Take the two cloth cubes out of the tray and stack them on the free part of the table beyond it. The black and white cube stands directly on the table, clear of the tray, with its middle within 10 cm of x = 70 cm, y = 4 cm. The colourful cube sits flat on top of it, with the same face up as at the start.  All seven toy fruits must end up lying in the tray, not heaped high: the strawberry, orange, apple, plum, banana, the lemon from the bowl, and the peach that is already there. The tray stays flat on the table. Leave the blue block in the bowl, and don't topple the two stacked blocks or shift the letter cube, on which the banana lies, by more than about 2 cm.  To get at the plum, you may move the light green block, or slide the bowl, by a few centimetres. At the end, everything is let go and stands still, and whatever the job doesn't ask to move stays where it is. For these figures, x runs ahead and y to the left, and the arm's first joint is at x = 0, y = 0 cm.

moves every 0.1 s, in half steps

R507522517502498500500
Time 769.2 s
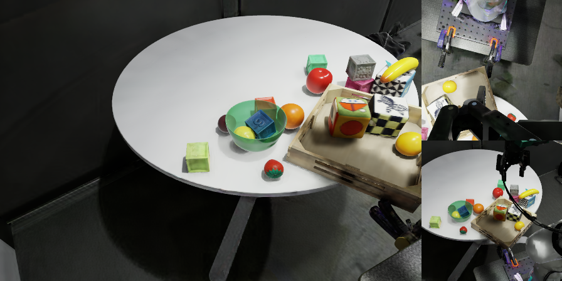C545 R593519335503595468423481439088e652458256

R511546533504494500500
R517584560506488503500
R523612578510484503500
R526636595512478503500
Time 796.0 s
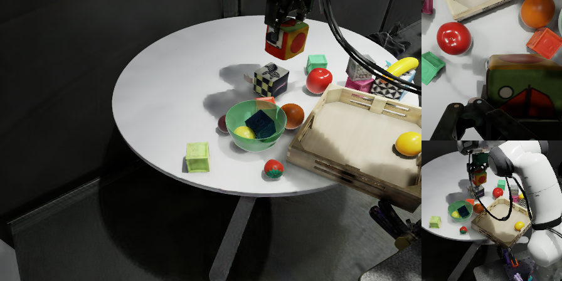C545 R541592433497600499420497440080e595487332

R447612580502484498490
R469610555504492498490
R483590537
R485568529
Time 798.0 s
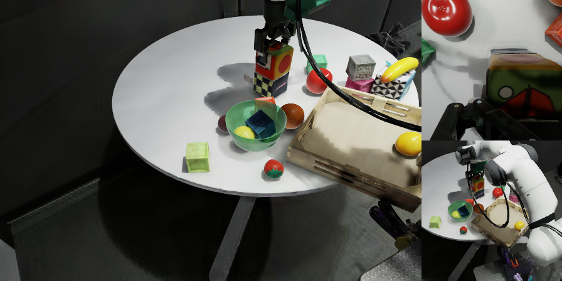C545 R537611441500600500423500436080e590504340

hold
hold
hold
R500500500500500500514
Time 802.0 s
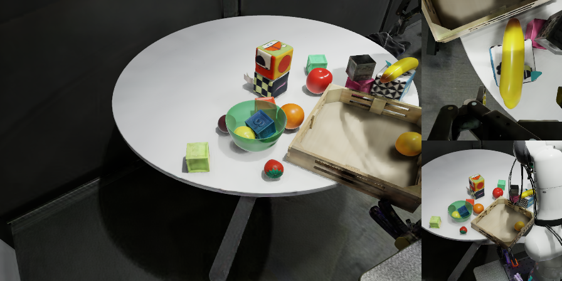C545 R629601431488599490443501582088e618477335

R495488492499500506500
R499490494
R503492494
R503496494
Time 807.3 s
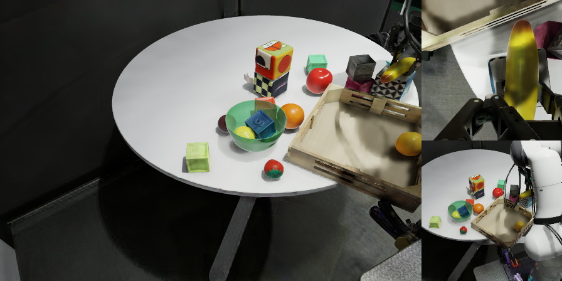C545 R625618429485598490443499582044e615483340

R498496498500500500460
R498496498500500500461
R498498498498500500464
R498498498498500500464
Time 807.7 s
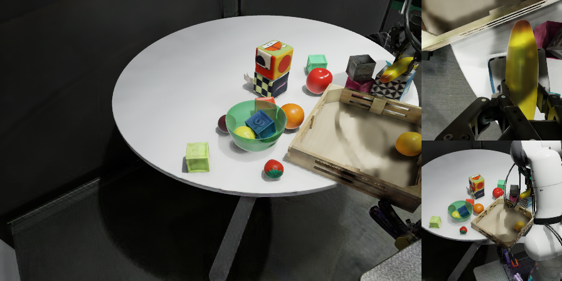C545 R625618429485598490443499582036e615483340

R498500498498500500465
hold
R501476490
R501452484496500498490
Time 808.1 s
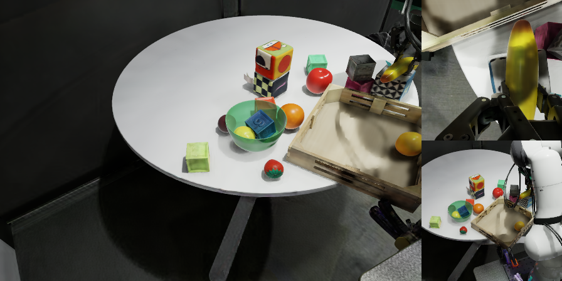C545 R625617428485598489443500582036e616482339

R496410478500490502490
R491376471501478506490
R463360445507456517490
R441354418510436527490
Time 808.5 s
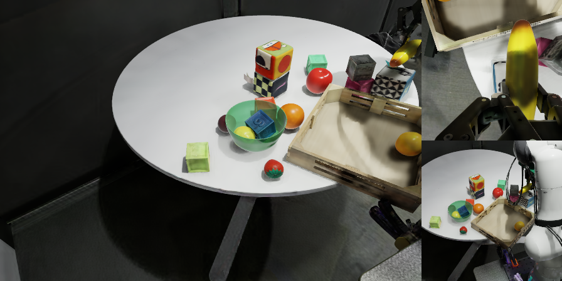C545 R622601425484598488433498574036e619474331

R417386388513422537490
R403418369514414541490
R402460359514408543490
R408488359514406541490
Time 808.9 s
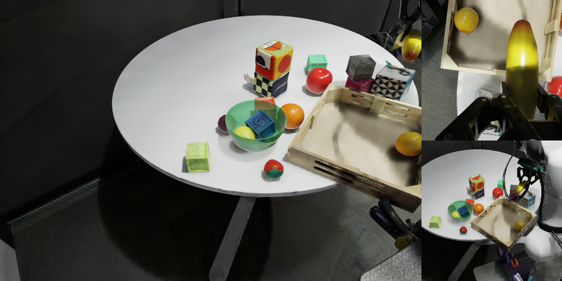C545 R609588407472594482410480538036e625463317

R411512368514406541490
R413526376516406542490
R414546384516406542490
R415560392514406541490
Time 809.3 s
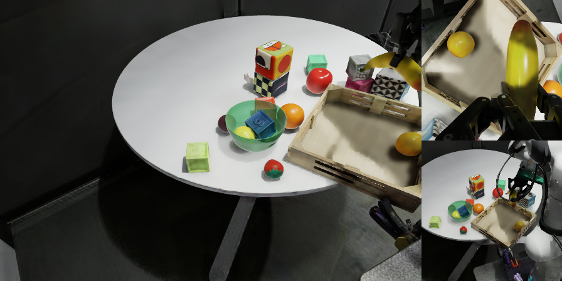C545 R596593387466589471408461490036e626460311

R417578396516408542490
R416590400519410540490
R420612405517416538490
R426630411517420536490
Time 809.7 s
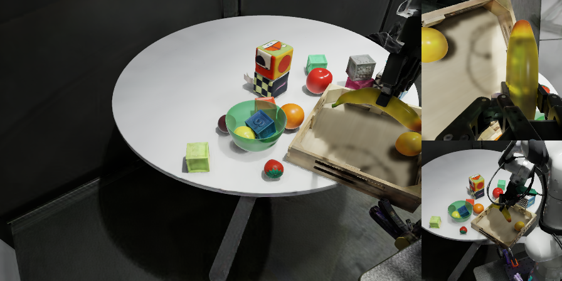C545 R583604368465584459433447449036e621461313

R439640444514442527490
R450646476512460519490
R473632506509480513490
R488616523507492509490
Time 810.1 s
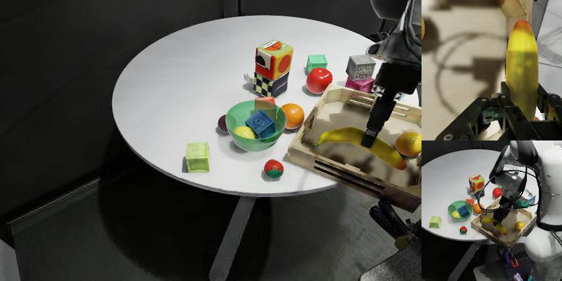C545 R576621358467582453451443434036e614468322

R495592534507500507490
R495574538507502507490
R495558536508502505490
R495550534506504505490
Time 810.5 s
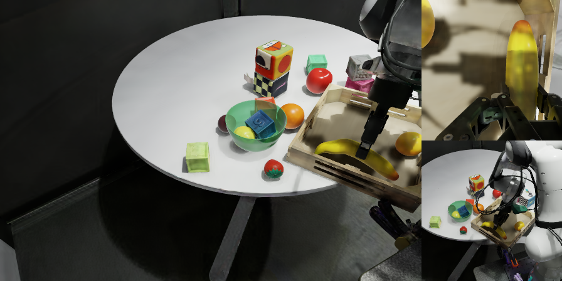C545 R576629359467582453452442434036e610473328

R498534524506504503490
R503522516506504503490
R504516518506502503490
R502516518506502503490
R502516518506502503490
R502516518506502503490
R502516518506502503490
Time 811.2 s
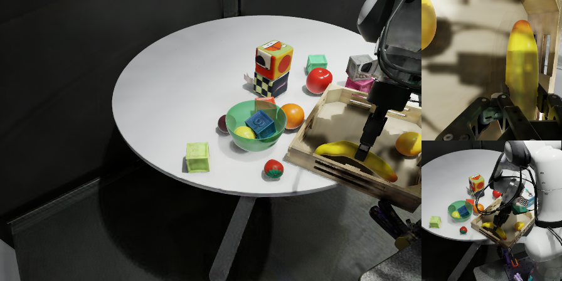C545 R576631359467582453452442434036e610475329

R502516518506502503490
R503514516506504503490
R503514512
R501510508
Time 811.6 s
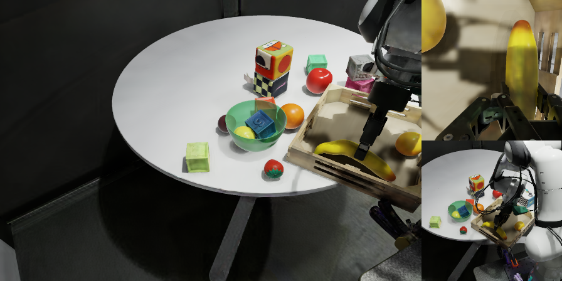C545 R576632361466582455452444433036e610475330

R500506504
R496502504
R496500504
hold
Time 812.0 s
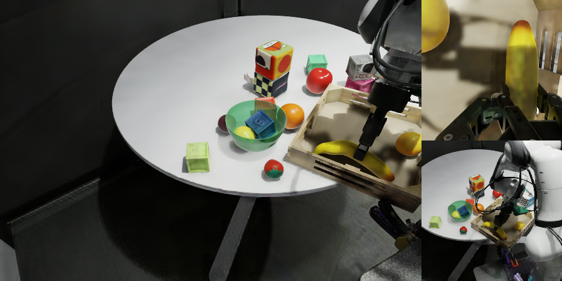C545 R576632361465583456452444433036e610476330

hold
hold
hold
hold
R500498498500500500524
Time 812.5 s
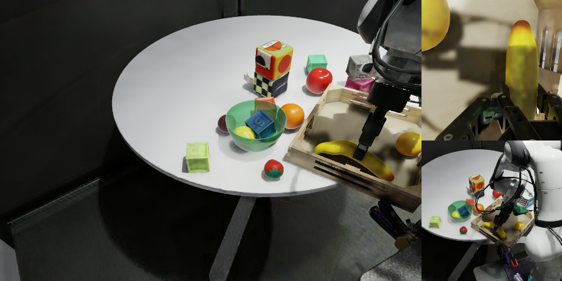C545 R576633361465583456452444433036e610476330

R500498498500500500524
R500498498500500500524
R500498500500500500516
R500498500500500500507
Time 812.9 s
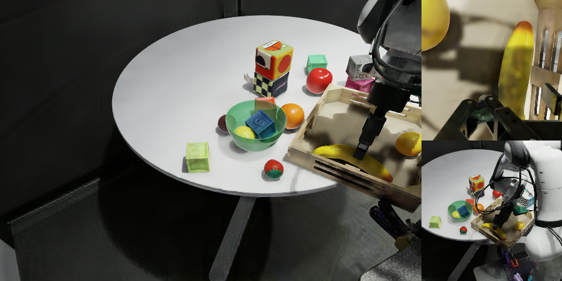C545 R576633361465583456452444433060e610476330

hold
hold
R507480511498500500529
R516460523498500500529
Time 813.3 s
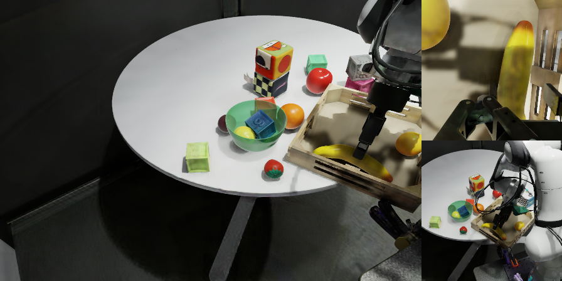C545 R576632362465583456452444433067e610475330

R519438554498500496526
R522420574501502492516
R514412610509506485507
R508412631516510479500
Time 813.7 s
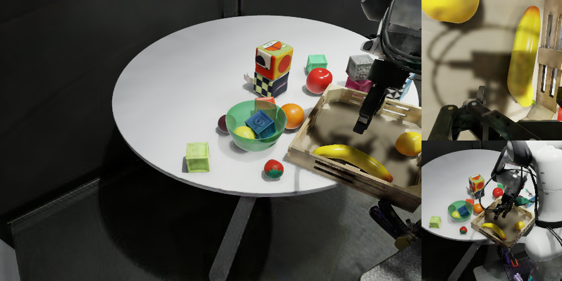C545 R578624376467586461448449432088e612473328

R501424645520512474500
R495438652523514468500
R492450656525518464500
R490458662529520462500
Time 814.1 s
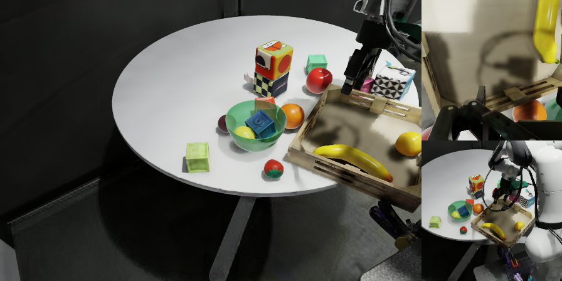C545 R577613400476594475436466431088e611473327

R489472666530520460500
R489482672530518460500
R490496664525516464500
R490506656521514466500
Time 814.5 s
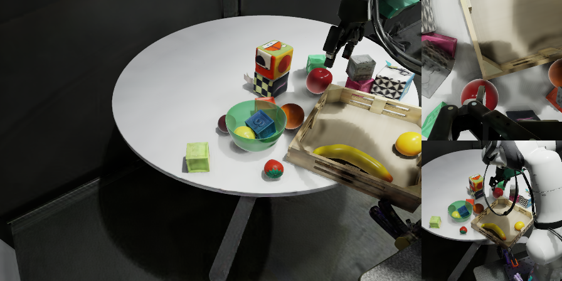C545 R574607423489599492426486435088e605478330

R496522634514512473500
R500534614510510477500
R499544582508506483500
R497550558507504487500
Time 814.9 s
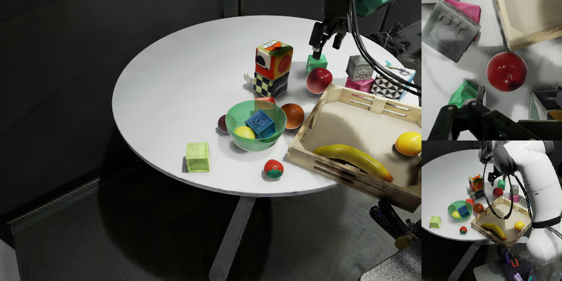C545 R573611438496600499421496438088e600487336

R500534526503500490500
R503516508501498492500
R506504503501498494500
R504496500
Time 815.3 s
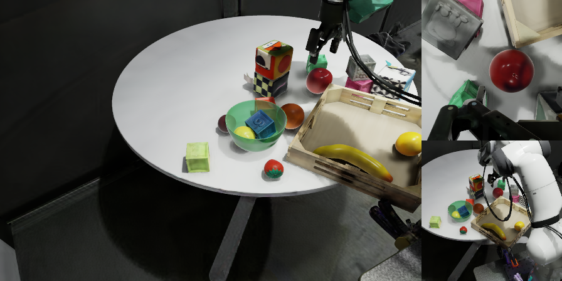C545 R572614440497600499421498438088e598491338

R506496501
R506496501
R506496501
R506496501
R506496501
R504498498
hold
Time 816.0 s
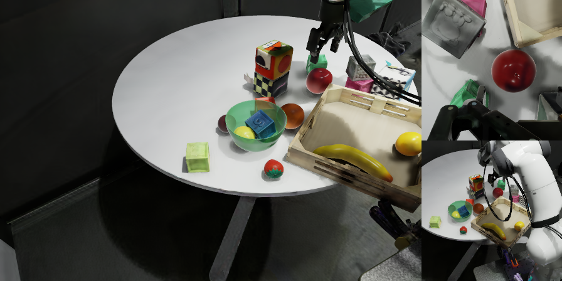C545 R573614440499600500422499438088e598491338

hold
hold
hold
hold
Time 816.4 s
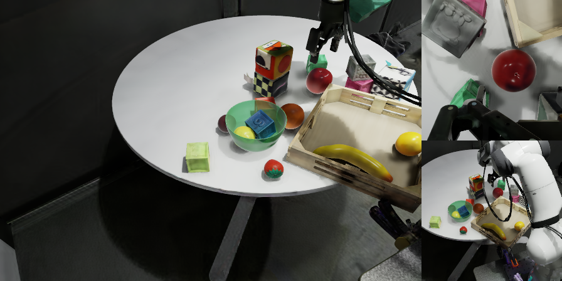C545 R573614440500600500422500438088e598491338

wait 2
R496524504500500502500
R489548509500498504500
R487572509
R487590513
R486590517503500506500
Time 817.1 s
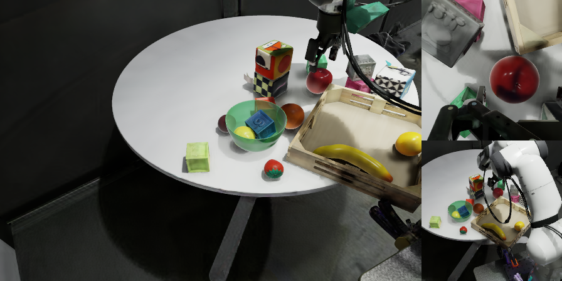C545 R573622439501600499422500437088e597494339

R486582519503500508500
R486566521503500508500
R486554521503500508500
R486542521503500508500
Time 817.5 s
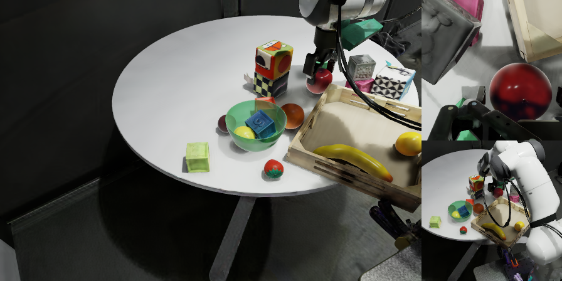C545 R573631439502600499422501438088e596500342

R484534521503500508500
R484530519503500508500
R484526517503500508500
R491516509501500506500
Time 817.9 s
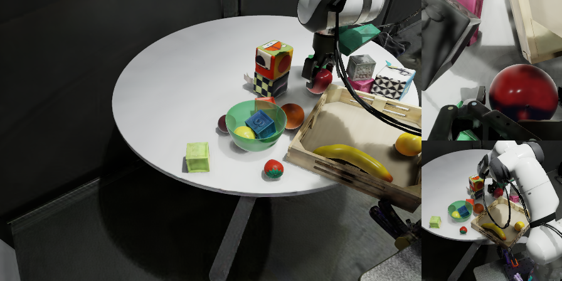C545 R573635439502600499422501437088e595502343

R498508504
R496504504
R496504504
R496504504
R496504504
R496504504
R496504504
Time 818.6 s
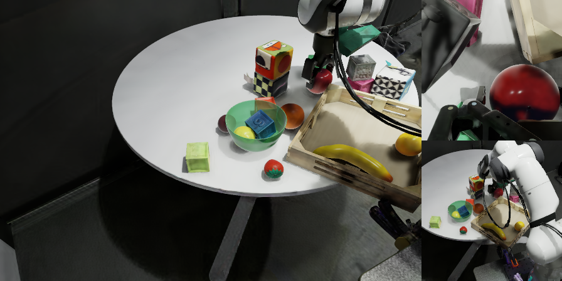C545 R573635439501600500422500438088e595503343

R496504502
R498504500
hold
hold
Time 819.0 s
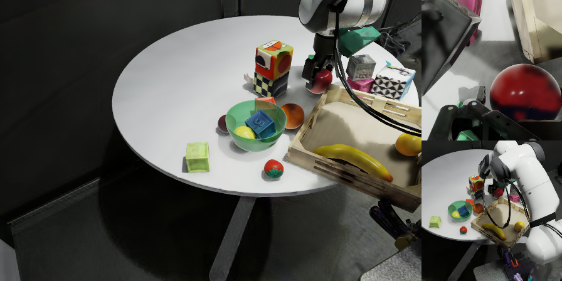C545 R573635440499600500422499438088e596503344

hold
hold
hold
hold
R500498500498500498460
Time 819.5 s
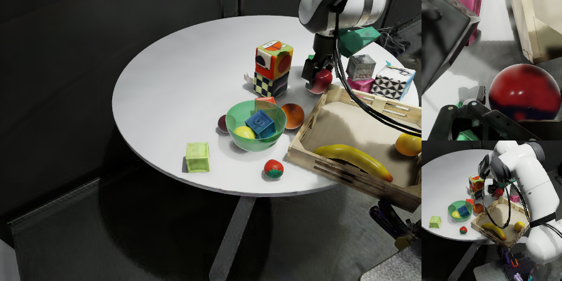C545 R573636439499600500422499437087e596503344

R500498500498500498460
R500498500498500498460
R500498500498500498460
R500498500498500498460
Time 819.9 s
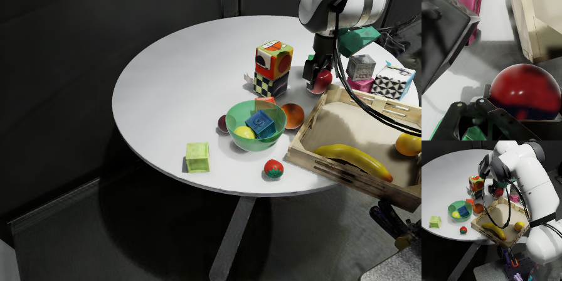C545 R573635439499600500422499437076e596503344

R500498500498500498460
hold
hold
hold
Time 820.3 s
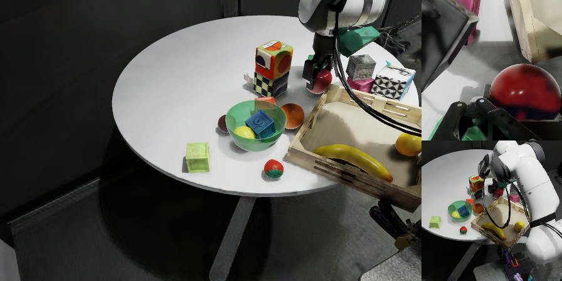C545 R572635439499600499422499437076e596503344

hold
hold
R504502502
R502502500
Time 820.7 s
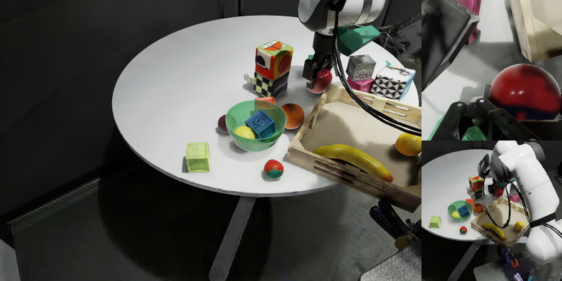C545 R573635439499600499422499437076e596503344

R502504500
hold
hold
hold
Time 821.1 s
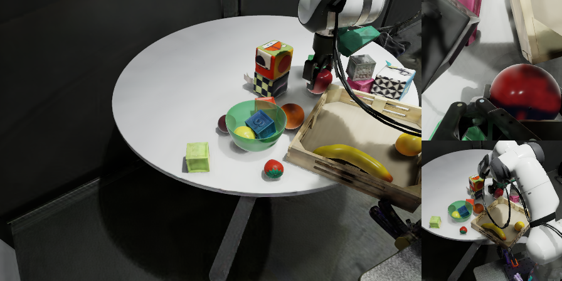C545 R573635439500600499422499437076e596503344

hold
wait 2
R505476494500500498490
R509454487500502496490
R510416483
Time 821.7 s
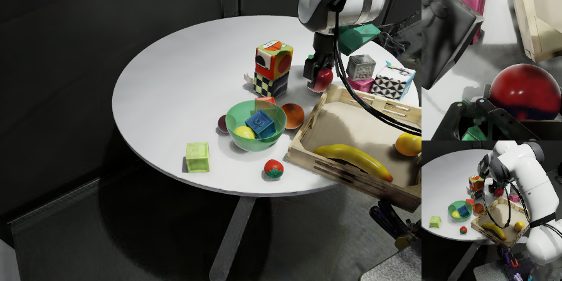C545 R574633440502600500422501438076e595502343

R506382476498504498490
R508348455496510502490
R514328435496516504490
R523346396498522504490
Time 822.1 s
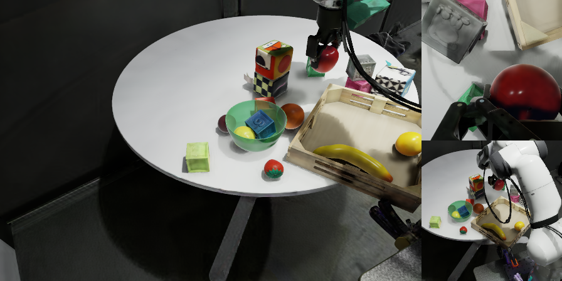C545 R574614440503600501419503442076e597491336

R532372360499524506490
R536440324499526506490
R537494307499526508490
R533566328499524508490
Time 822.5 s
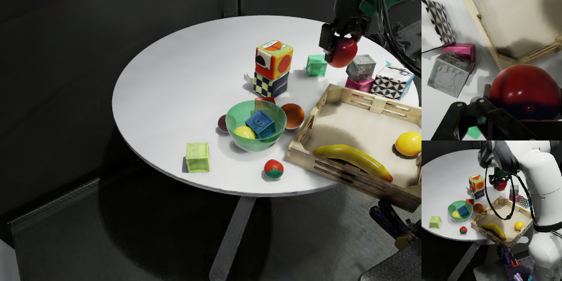C545 R577604424502600500412502452076e601476325

R531614358499520508490
R518626413501514508490
R504622458501508508490
R499600490503502506490
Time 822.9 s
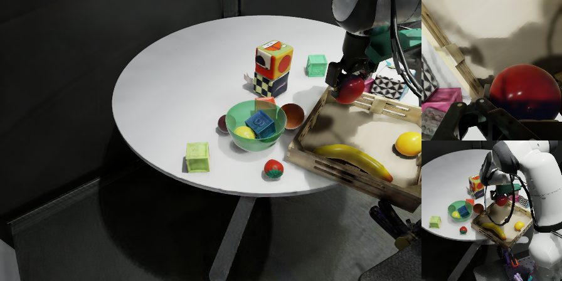C545 R581623407501600499408501460076e599476324

R498582504503500506490
R497560510503498506490
R493544511503498506490
R491532511503498508490
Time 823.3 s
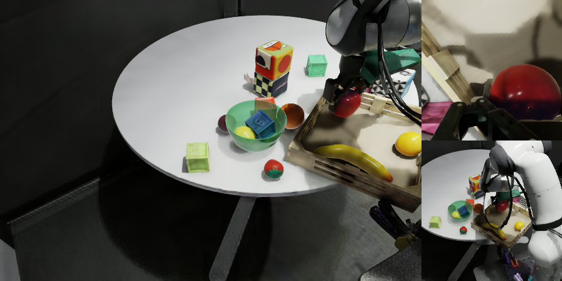C545 R581633407502600499408501461076e597482329

R491524509503498508490
R498512502501498506490
R503500494502498504490
R503498494
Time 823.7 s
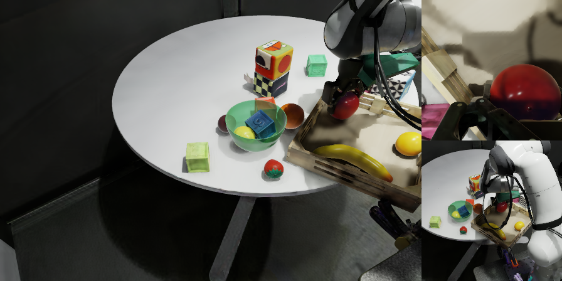C545 R581634407501600499408501461076e597483330

R503498494
R503498494
R503498494
R503498494
R503498494
R503498492
R501498492
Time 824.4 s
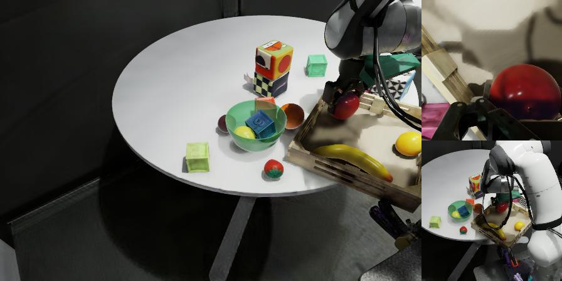C545 R581634407500600500408500460076e597483330

R501498492
R501498494
R498498496
R498498498
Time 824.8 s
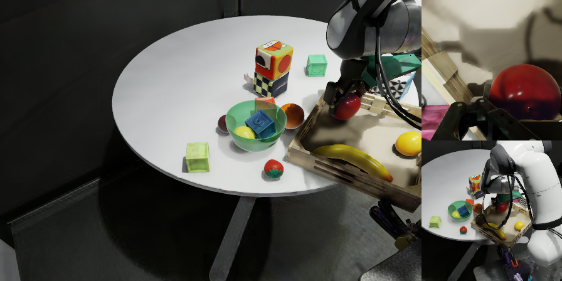C545 R582634406499600500408500460076e597483330

R498498498
hold
R498498500500500500514
R498498500500500500513
R498498500500500500513
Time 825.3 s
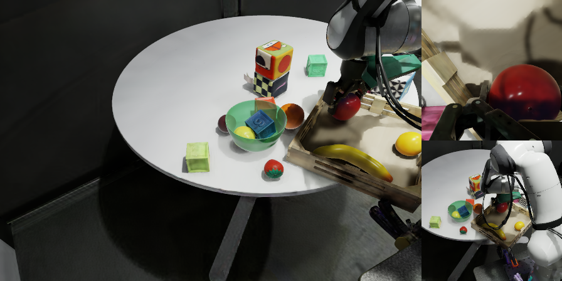C545 R582634406499600500408499460085e597483330

R498496502500500500506
R498496502
R498496502
hold
